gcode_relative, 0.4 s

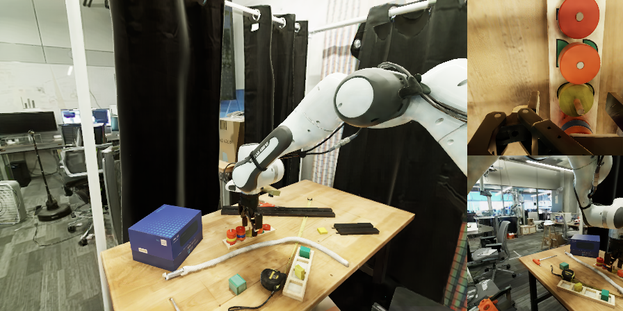R 672 -117 28, 0 -1 -100, -96 29 0, 67. Camera 136 473 532, 70 -67 -24, -69 -72 -2

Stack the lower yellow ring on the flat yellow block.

G91 G1 X0.2 Y0.1 Z1.2 A0.0 B0.0 C0.0 S66.7
